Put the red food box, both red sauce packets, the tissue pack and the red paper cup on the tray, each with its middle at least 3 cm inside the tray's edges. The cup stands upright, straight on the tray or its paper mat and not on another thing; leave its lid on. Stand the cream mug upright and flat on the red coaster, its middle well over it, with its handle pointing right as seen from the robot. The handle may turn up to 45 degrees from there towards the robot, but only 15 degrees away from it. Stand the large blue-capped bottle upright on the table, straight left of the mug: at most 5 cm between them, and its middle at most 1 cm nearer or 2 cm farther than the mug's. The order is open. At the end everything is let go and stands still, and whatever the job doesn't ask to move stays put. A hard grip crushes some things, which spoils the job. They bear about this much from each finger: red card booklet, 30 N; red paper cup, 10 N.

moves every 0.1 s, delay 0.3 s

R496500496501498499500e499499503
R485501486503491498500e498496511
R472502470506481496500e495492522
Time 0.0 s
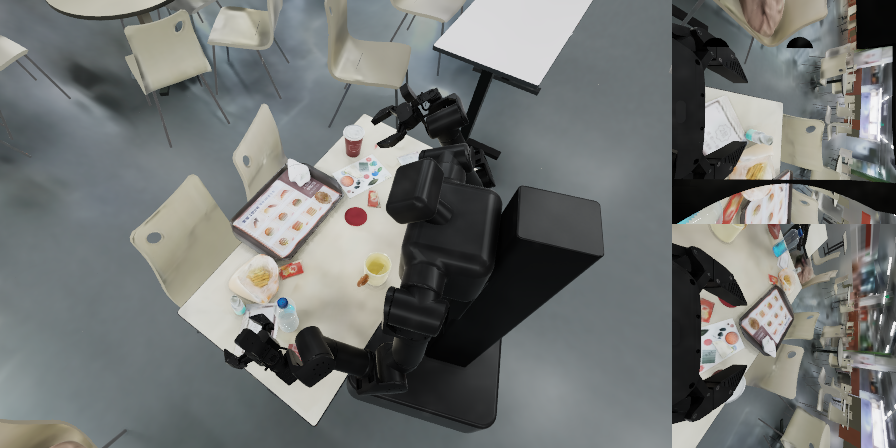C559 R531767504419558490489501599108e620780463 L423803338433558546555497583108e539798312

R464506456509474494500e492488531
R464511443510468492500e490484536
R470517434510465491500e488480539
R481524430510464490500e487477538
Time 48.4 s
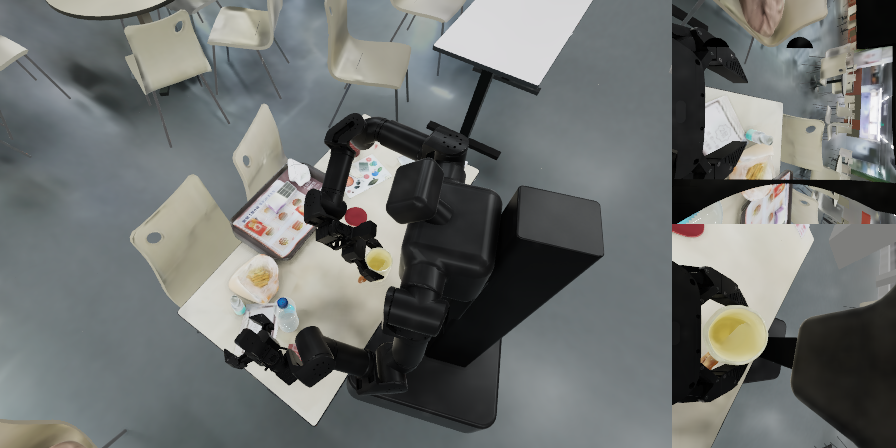C559 R543810395570571492489500401092e521734478 L423803338433558546555497583108e539798312

R499498496498511498490e510499514
R496496491496522498490e520498528
R491494490496531497490e531497538
R483493491496538497490e541496544
R473493495496542499490e550494545
R465493503497544500490e558493543
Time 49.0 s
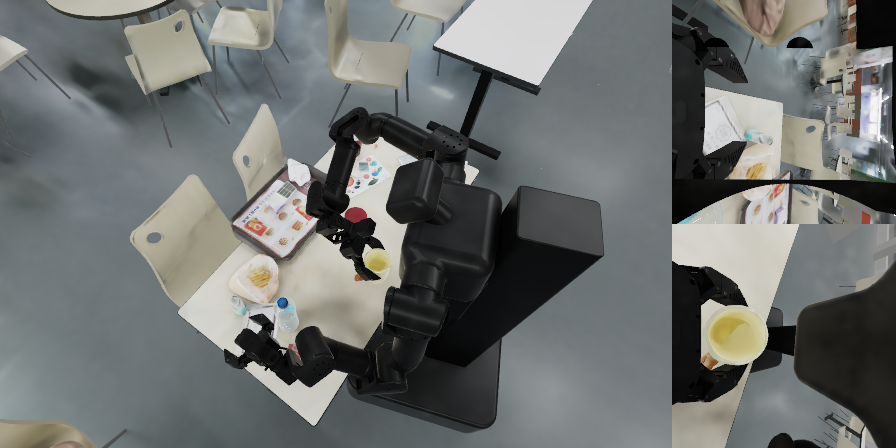C559 R541808392568568474467497406092e526734485 L423803338433558546555497583108e539798312

R460494512498544501490e562493538
R459496522499542503490e564492531
R464497528500538503490e561492523
R472498530502532503490e553493515
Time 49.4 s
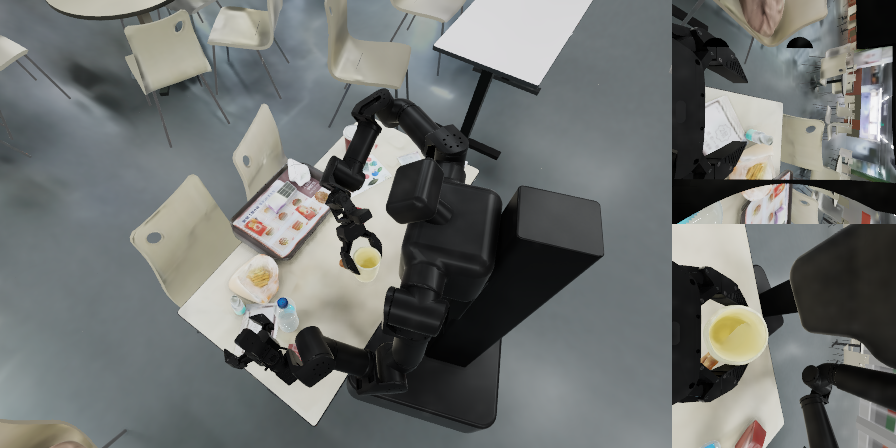C559 R528806391539566435418494444092e547731502 L423803338433558546555497583108e539798312

R481499526502523502490e541495509
R490498516501513501490e524497504
R495499506500505501490e510499501
hold
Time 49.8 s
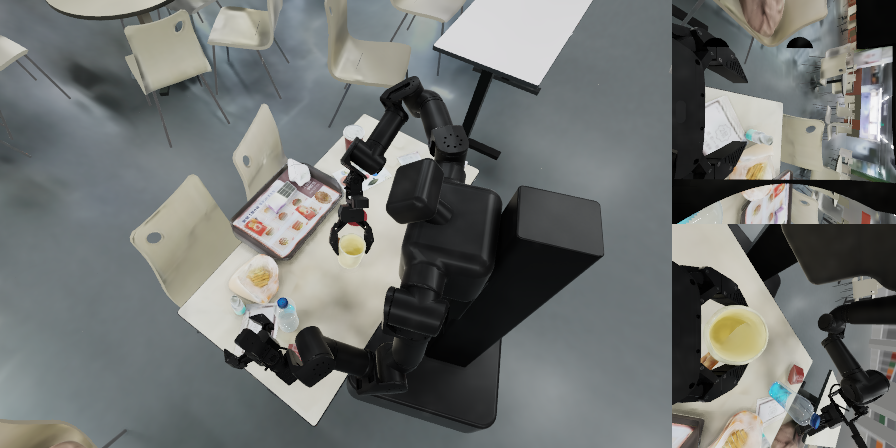C559 R513805403499567426401490492092e569729510 L423803338433558546555497583108e539798312

hold
hold
hold
hold
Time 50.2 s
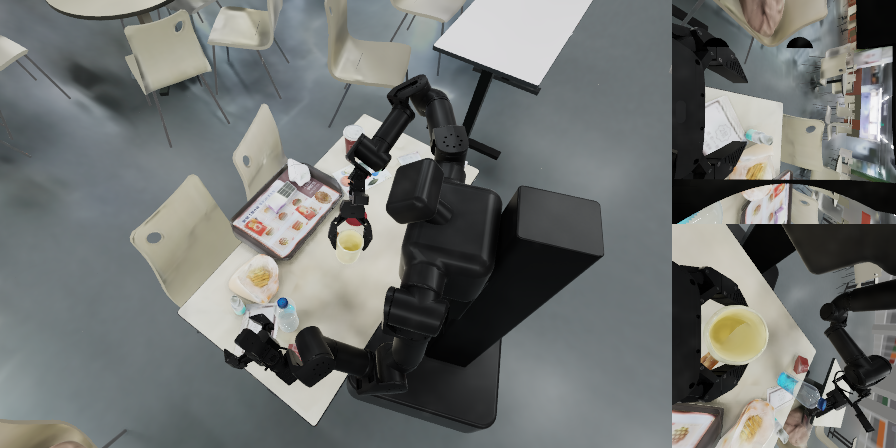C559 R512805405493568427401490500092e574728511 L423803338433558546555497583108e539798312

R499500500499502500490e503500500
R497499501497507500490e509501501
R495497502495513499490e518501501
R494496505493519498490e526501501
R491495512491524498490e533500501
R490497520491529497490e538497499
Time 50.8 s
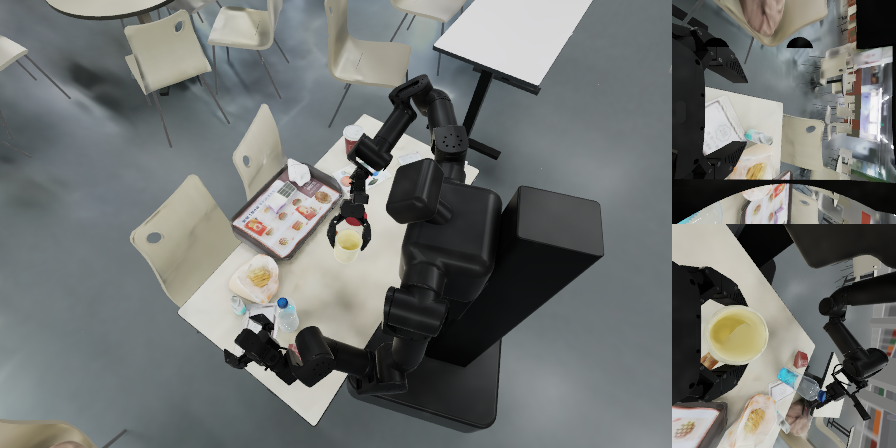C559 R509804406485565425401489510092e579728511 L423803338433558546555497583108e539798312

R490500530493532495490e540494497
R494503539495534494490e542490495
R498506549497536494490e542487493
R506510555499536493490e541484490
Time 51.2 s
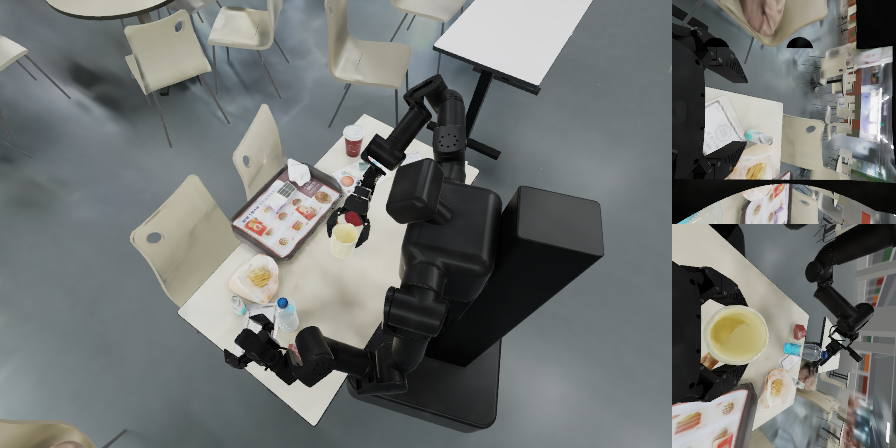C559 R504803415456557431414496551092e593727510 L423803338433558546555497583108e539798312

R513512558501534492490e537481489
R520512556502531492490e532480488
R523511552503528492490e527480488
R524509544504523492490e521482490
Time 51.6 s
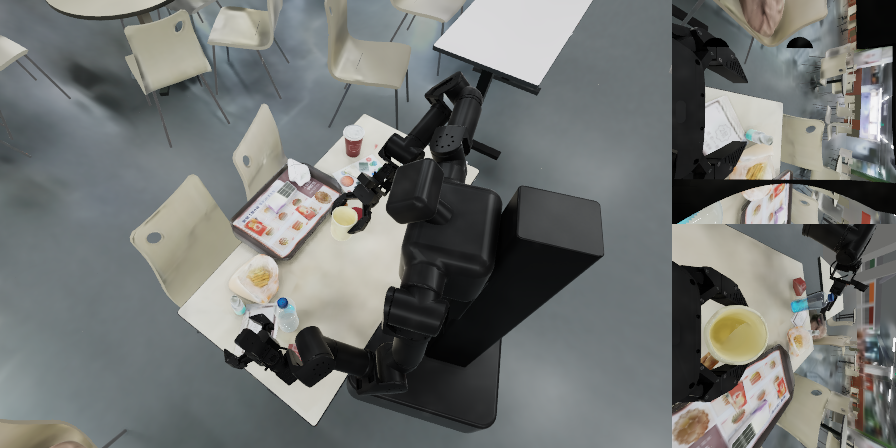C559 R503805435433561456446502584092e607722508 L423803338433558546555497583108e539798312

R521507532503516494490e515486492
R514503518502509497490e509491495
R506501507501504499490e504496498
R502500499
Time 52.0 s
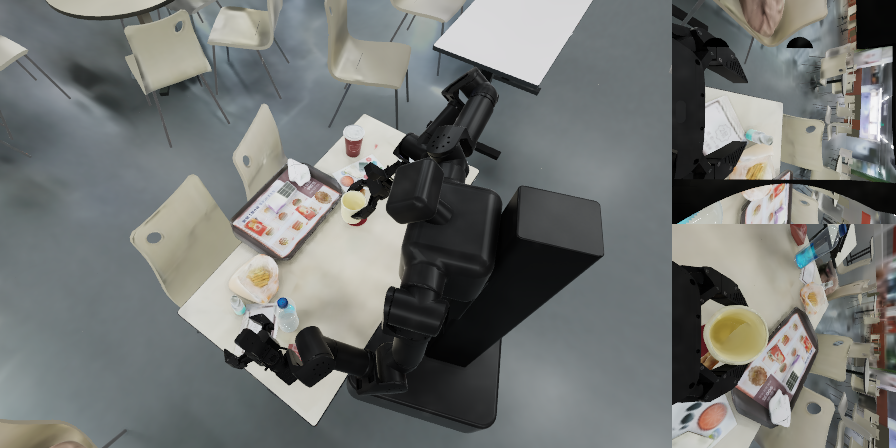C559 R513810457430570488484501599092e617715503 L423803338433558546555497583108e539798312

hold
hold
hold
R501506499
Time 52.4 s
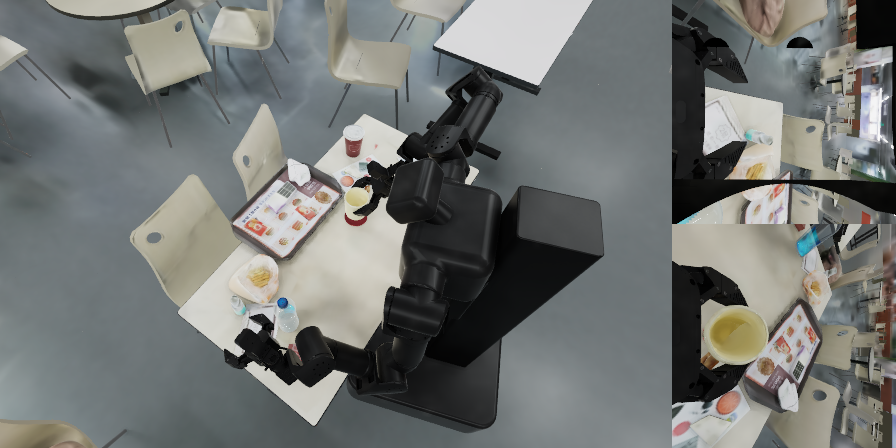C559 R514810459430571492488500599092e618714503 L423803338433558546555497583108e539798312

R500512499
R501512501
R502509501
R501509501
R501509501
